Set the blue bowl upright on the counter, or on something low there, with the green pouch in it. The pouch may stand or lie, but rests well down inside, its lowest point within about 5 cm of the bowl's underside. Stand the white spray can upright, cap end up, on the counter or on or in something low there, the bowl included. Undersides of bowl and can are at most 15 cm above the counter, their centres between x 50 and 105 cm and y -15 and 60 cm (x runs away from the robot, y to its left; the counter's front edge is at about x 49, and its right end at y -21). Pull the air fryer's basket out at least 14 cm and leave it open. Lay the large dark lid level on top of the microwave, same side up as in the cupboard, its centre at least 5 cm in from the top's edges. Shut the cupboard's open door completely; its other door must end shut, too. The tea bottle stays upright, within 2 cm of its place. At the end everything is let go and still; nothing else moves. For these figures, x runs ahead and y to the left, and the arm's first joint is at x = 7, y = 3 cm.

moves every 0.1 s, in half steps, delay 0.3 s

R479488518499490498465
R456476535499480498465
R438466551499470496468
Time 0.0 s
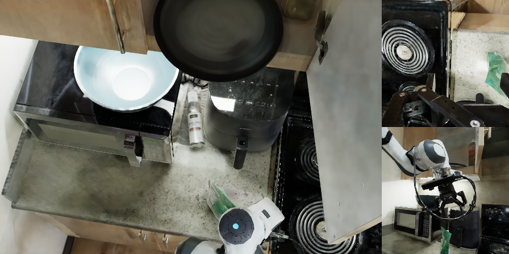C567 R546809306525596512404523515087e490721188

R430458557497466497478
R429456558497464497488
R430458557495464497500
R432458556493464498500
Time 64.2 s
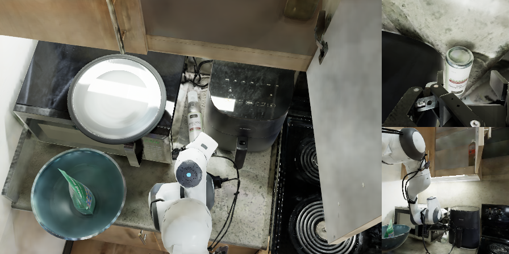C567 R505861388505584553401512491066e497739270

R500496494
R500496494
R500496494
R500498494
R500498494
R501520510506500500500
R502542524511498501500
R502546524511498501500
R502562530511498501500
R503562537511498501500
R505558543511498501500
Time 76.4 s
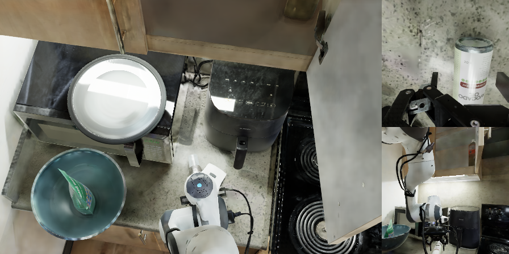C567 R512871346507599509402509480078e509729254

R467548544474498509500
R466548537477498510500
R468544533477498510500
R468542530481498508500
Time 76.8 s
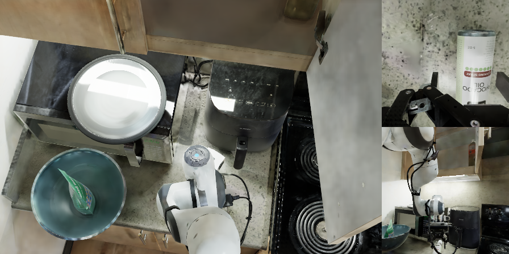C567 R513872350508599494402507481078e511734261

R468540530481498508500
R468542527481498508500
R469542529478498508500
R468542527481498508500
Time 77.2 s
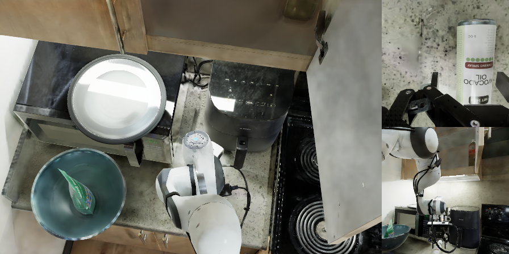C567 R512873352508599485402505481078e512738266

R470542523487498509500
R470542518492498509500
R474540512494498508500
R474538506495498510500
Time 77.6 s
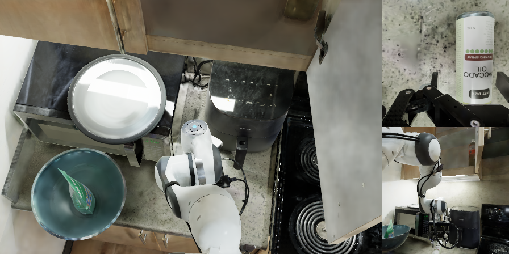C567 R511874355508597477402504482078e512742270

R475536505495498510500
R474534504497496508500
R478532505497496505500
R485522505
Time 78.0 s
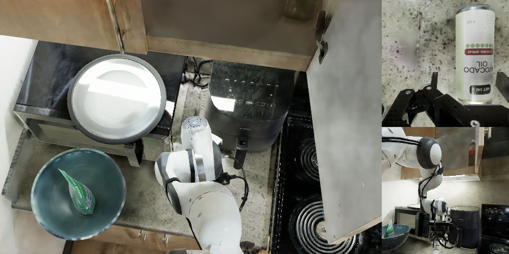C567 R511875356507597475402502482078e513745272

R492512507
R500502506
R503496503
R503496500
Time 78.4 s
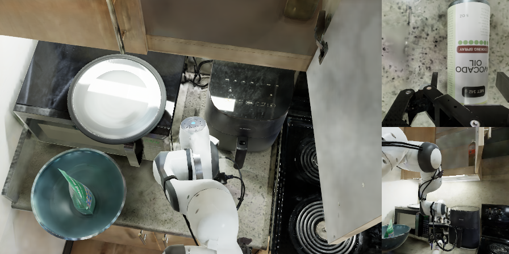C567 R508879356505596474402500480078e512747274

R502496499
R502498496
R502498496
R502498496
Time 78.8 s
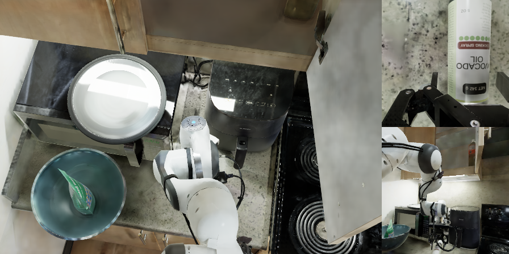C567 R508879357505596474402500480078e512748275

R502498496
R502498496
R502498496
R502498496500500500460
R502496496500500500460
R500496494500500500460
R499496496500500500460
R499496496500500500460
R497496497500500500460
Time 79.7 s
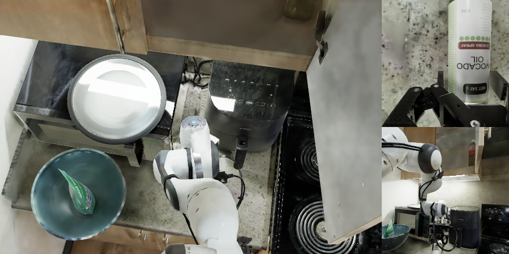C567 R508879357505596474402500480055e512748275

R499496498500500500460
R500496500501500502460
R498466491505496506490
R496438483512492511490
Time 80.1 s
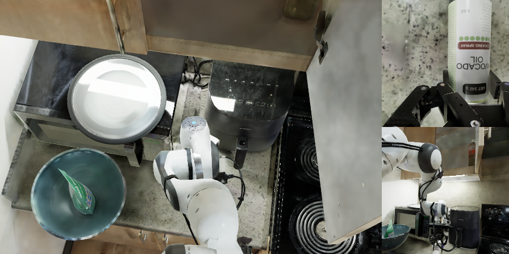C567 R508879356505596474402500480053e512747274

R489420475518486518490
R484412469525480526490
R478430471529476528490
R476452475530474529490
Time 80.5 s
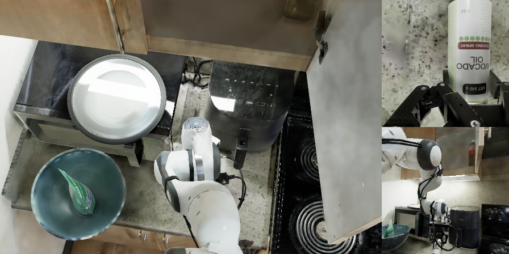C567 R508875356502597477402497478053e512744271

R473472481532472531490
R468482488532472531490
R468484493533472532490
R469482498534474531490
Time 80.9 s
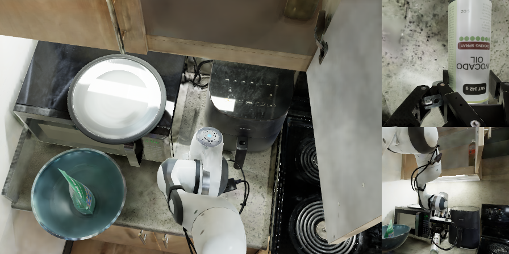C567 R504865353486599492408484464053e514734260

R469478500534474531490
R469476503534474531490
R468474506534472531490
R468472509534472531490
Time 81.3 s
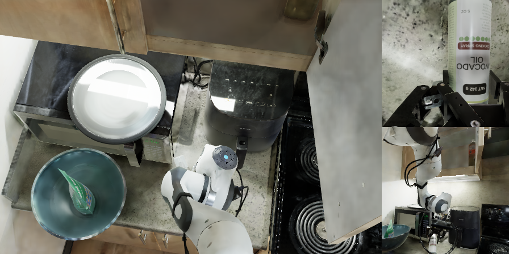C567 R499864351469595505417476449053e517731253

R466472516536472533490
R464474520536474535490
R461474525538474538490
R462472530538474541490
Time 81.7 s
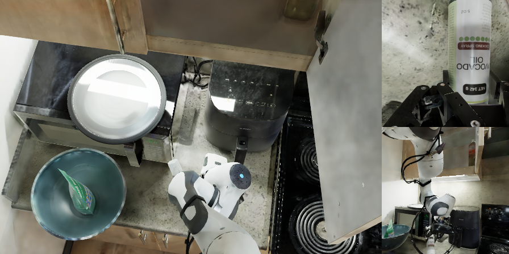C567 R496861348456589513428473436053e522730249

R460470534539474543490
R460466537539474543490
R459462535539474546490
R458458534538474547490
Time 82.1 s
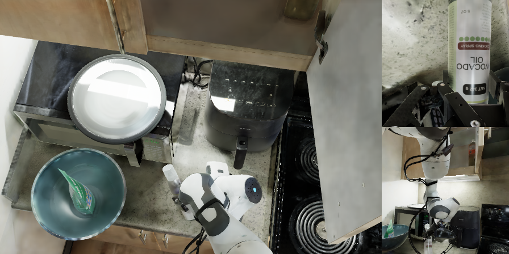C567 R492860346441579518442474423053e531733245

R459454535539474548490
R464450538540474550490
R469448540540474550490
R471448540540474550490e587614500
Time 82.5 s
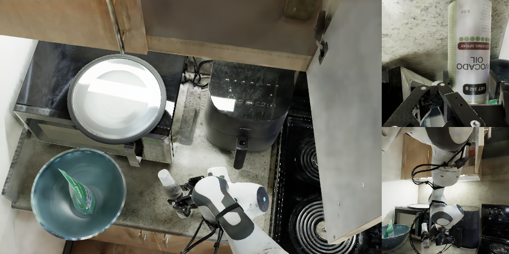C567 R486859345425564520459480411053e546743243

R474450538539474548490e578618505
R477454535538474547490
R489478533530480538490
R499496533522486529490
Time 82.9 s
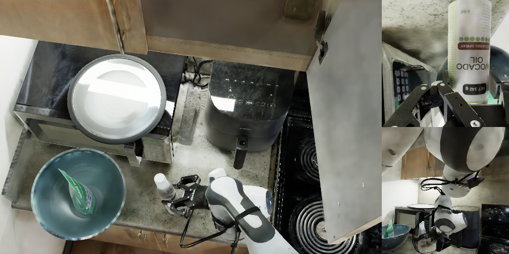C567 R480855345412544518475489404053e556754242

R505508530515492521490
R505508527510494515490
R505508527508494512490
R505510525505494509490
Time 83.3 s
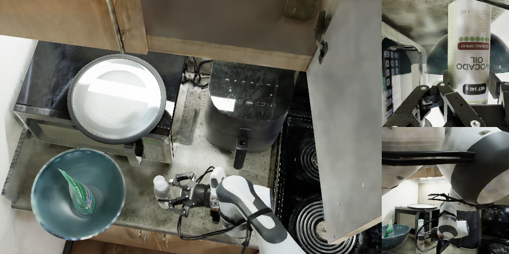C567 R477854346406532515483496402053e562763242

R508512525505494506490
R507516523504494505490
R507512523504496505490
R508508522502496506490
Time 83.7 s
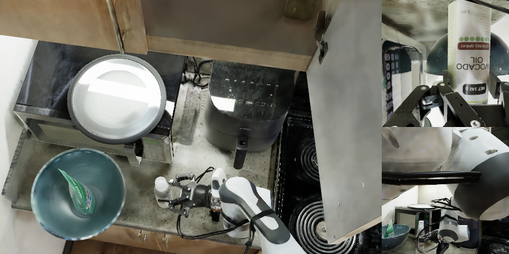C567 R477857347405528515484498401053e564769243

R508504522502496506490
R508502522504496505490
R508500522504496505490
R508500522504496505490
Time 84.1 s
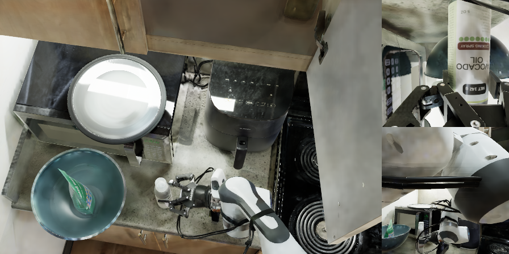C567 R477858347405528515484498401053e564770244

R507500520502496506490
R507500518
R506500513
R505500506
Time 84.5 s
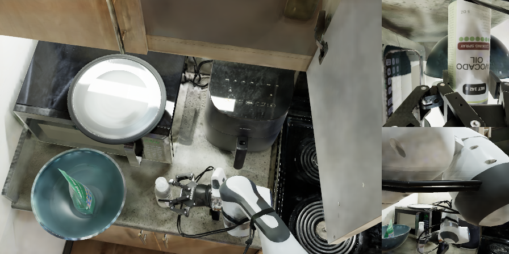C567 R477858347405527514485499401053e564771245

hold
hold
R502502496
R502502496
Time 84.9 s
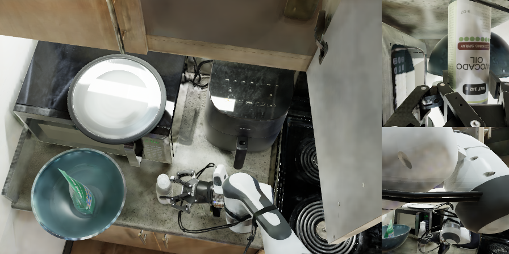C567 R478858350404525513486499401053e564773246

R502502496
R502502496
R502502496
R502502496
R500502497
R502502496
R502502496500500497526
R502500496500500497526
R502500496500500497526
R502500496499502498519
R530490492499502498510
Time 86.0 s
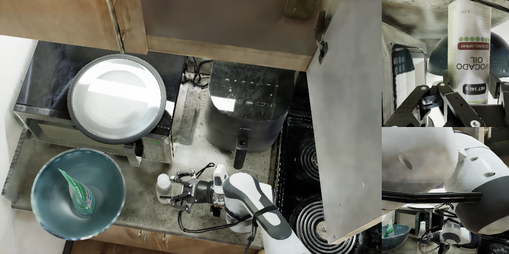C567 R478858350404525513486500401056e564774246

R557482490
R559480489
R570472490496506495500
R577466495494510490500
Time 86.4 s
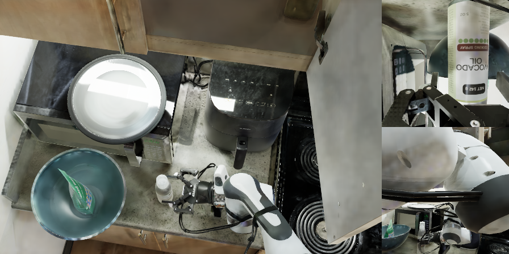C567 R480858349404526514485500401079e565772245

R571464497492512488500
R561456500489520481500
R549452502485528476500
R545452506482536470500
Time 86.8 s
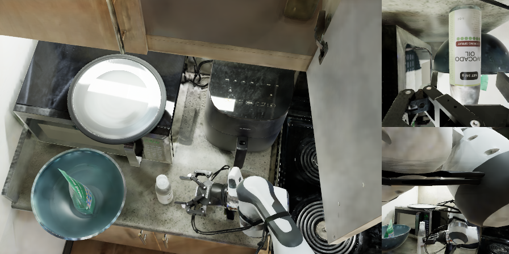C567 R493856349406530518480499402079e565767239

R542454506480540464500
R544458505479540463500
R548460504477542461500
R551460504477542461500
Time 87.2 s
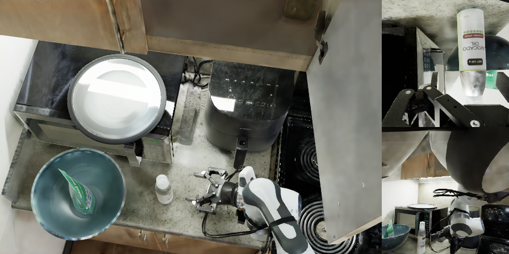C567 R501849351414542529466496406079e560756233

R552460505477544461500
R555462508479544463500
R557466512479546466500
R558468516478548469500
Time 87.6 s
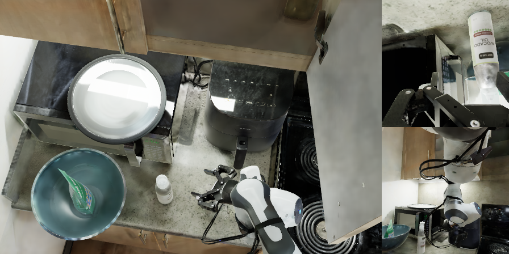C567 R508844352429559540448494415079e549741230

R559470520478552471500
R559472526479554476500
R559474531482554479500
R555476537483556483500
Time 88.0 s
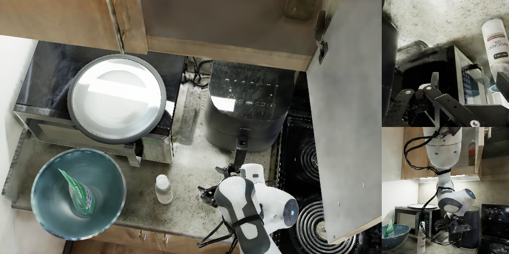C567 R516840354448572546430495429079e534729229

R553478544484556487500
R553476549485558489500
R552472555488558492500
R549472558489558493500
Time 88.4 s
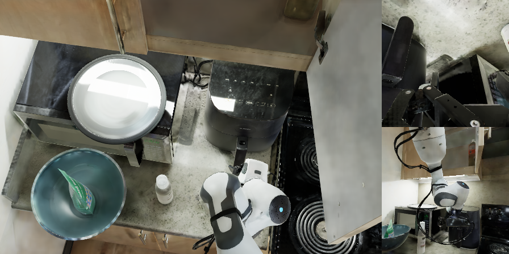C567 R524839357468582548414496450079e521724233

R547474558489556496500
R545480556489556496500
R544484554489556499500
R538506560492554499500
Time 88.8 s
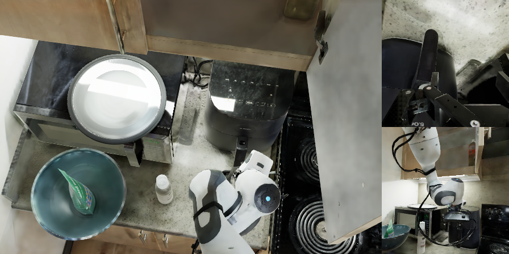C567 R532838362484587548404498472079e514723237

R533530564491550502500
R516536552494534505500
R502560548497518508500
R495572544497508508500
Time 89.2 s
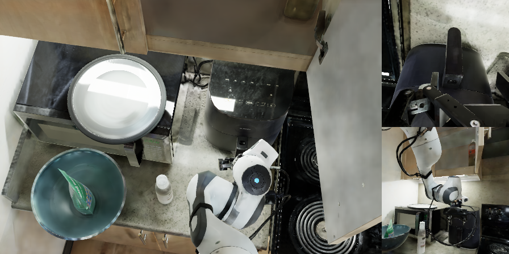C567 R541834368504590544400503503079e512724242

R494578542497504508500
R491572542499502508500
R488566542501502507500
R488560539501502507500
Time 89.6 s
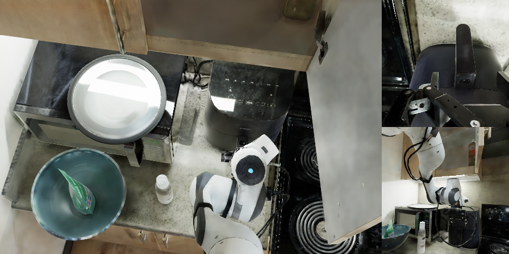C567 R543838372507591542401503510079e514726246

R486556536501500507500
R485552534501500507500
R486552533502500506500
R486552530
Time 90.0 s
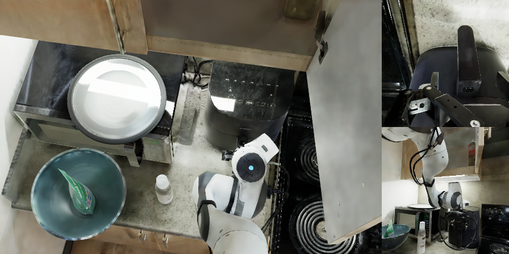C567 R544843374506591541401502511079e517729250

R485550529
R485546526
R485540523
R484536521
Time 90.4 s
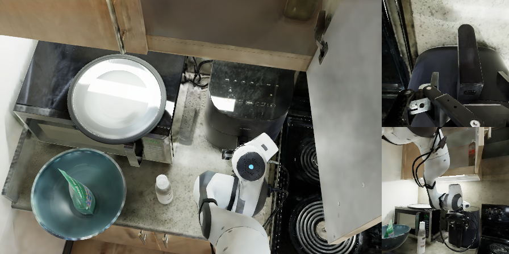C567 R544846376506591542401502511079e518731252

R486536520
R484536519
R484536519
R486534517
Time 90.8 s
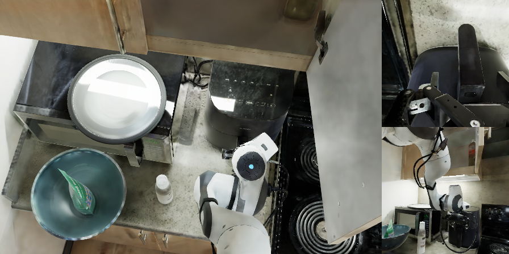C567 R544846377506591542401502511079e519731253

R490526513
R497514508
hold
R502496499
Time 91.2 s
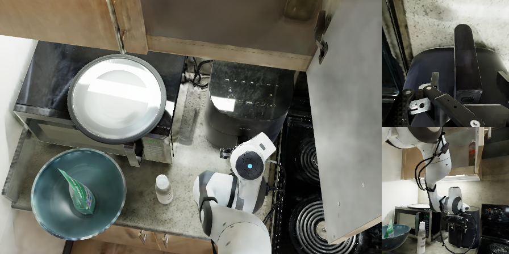C567 R542851379504591542401500511079e520733255

R502492496
R500494494
R499496493
R499496493
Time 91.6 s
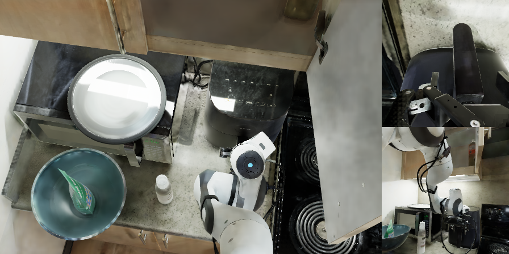C567 R542852380504590542401499511079e521735257

R499496493
R499496493
R499496493
R499496493
R498498491
R498500491
R498502491
R498502494
hold
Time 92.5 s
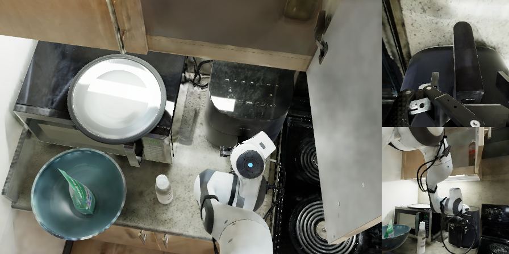C567 R542851380504590543401500511079e521734256

hold
hold
hold
R500500500498500501460
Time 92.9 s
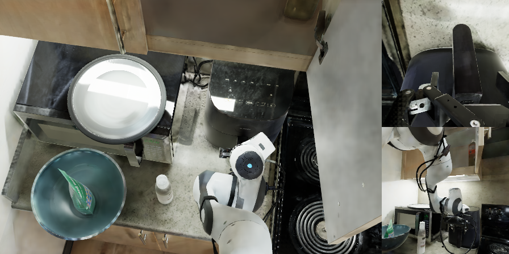C567 R542851379504591542401500511079e521734256

R502500499498500501460
R502500499498500501460
R502500499498500501460
R502500499500500500460
R500498500500500500460
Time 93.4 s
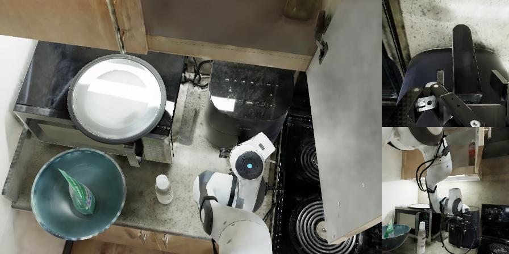C567 R542851379504591542401500511056e520734256

R500498500500500500464
R498500501500500500465
R496500480500500500465
R495500460500500500465
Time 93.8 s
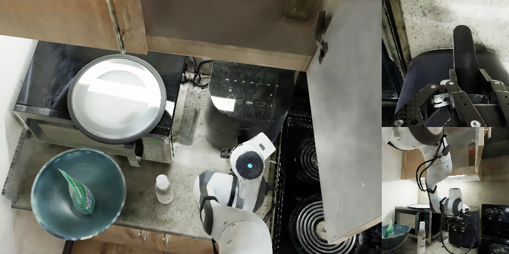C567 R542851379504591542401500511035e520734256

R493500440
R490498424
R489498417
R490498414
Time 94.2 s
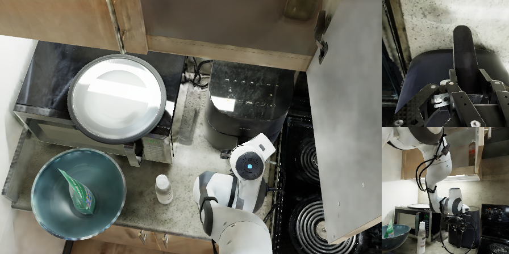C567 R542851377504591541401500511035e520733255

R490498414
R491496416
R491496416
R491496418
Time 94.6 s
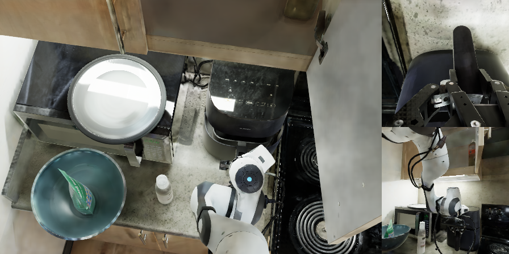C567 R541851366504591541401499511035e518729249

R491496418
R492494420
R492494426
R494494434
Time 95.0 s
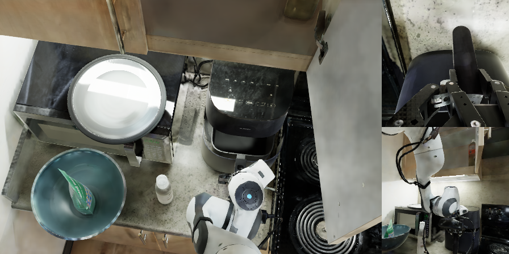C567 R539851355503591541401498511035e515725243

R494494444
R497492463
R498492473
R499492477
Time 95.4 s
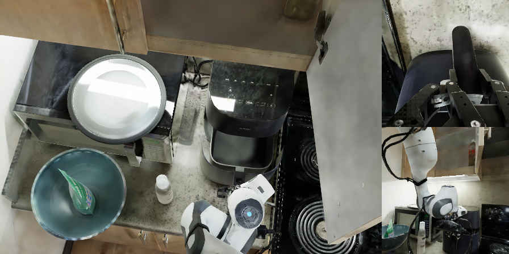C567 R538852346502591541401497511035e510722238

R499492480
R499492480503500495490
R500492482
R500492482
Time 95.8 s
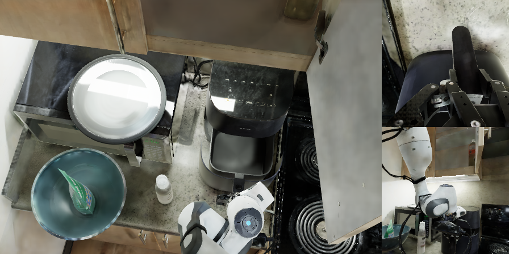C567 R538852341502591541401497511035e507721236

R501490486
R501490492
R500490497
R502490499
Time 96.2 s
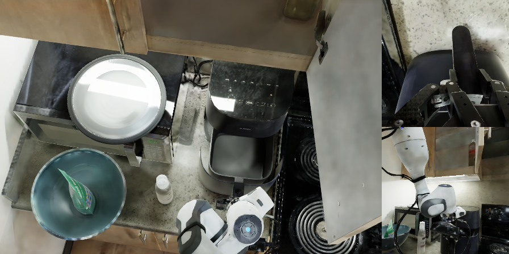C567 R537852338502591541401498511035e504720235

R501490502
R501490502
R501490504
R502490506
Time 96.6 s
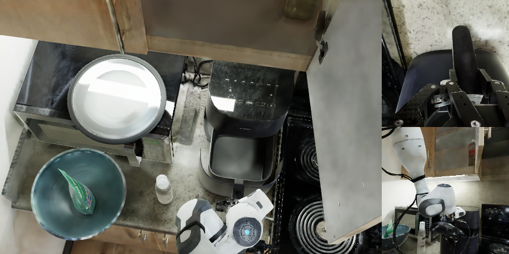C567 R537852337503591541401498511035e502720234

R502490509
R502490509
R503490510
R502490511
